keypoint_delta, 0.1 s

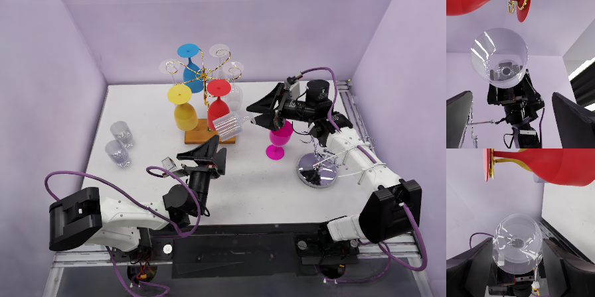R 79 630 522, -88 23 42, 26 96 2, 56. L -28 653 422, 14 -19 97, -22 -96 -15, 90. Camera 954, -2 84 53, 100 2 0

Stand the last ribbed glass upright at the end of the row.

R500493501509531500486453501 L502502499505497501503507500
